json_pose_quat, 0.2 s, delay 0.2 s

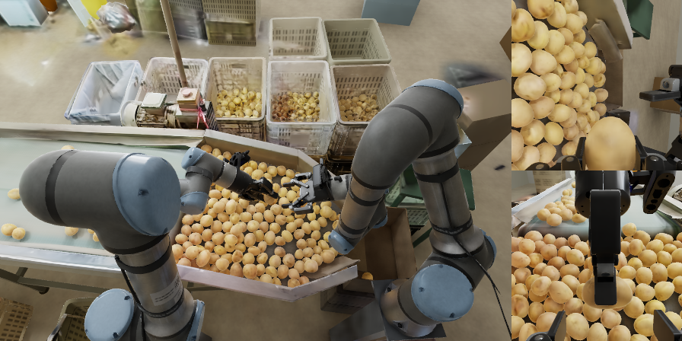R 358 -62 77, 16 89 -42, 98 -17 0, 79. L 363 -19 62, -13 -76 -64, -11 -63 77, 44. Camera -123 36 950, 56 -1 -83, -6 -100 -3
{"right": {"position": [0.358, -0.062, 0.077], "rotation": [0.347, -0.647, -0.542, -0.410], "gripper": 0.079}, "left": {"position": [0.363, -0.019, 0.062], "rotation": [0.424, 0.902, -0.078, -0.037], "gripper": 0.044}}

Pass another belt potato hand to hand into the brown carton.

{"right": {"position": [0.366, -0.011, 0.061], "rotation": [0.345, -0.649, -0.540, -0.411], "gripper": 0.039}, "left": {"rotation": [0.423, 0.902, -0.079, -0.036], "gripper": 0.004}}
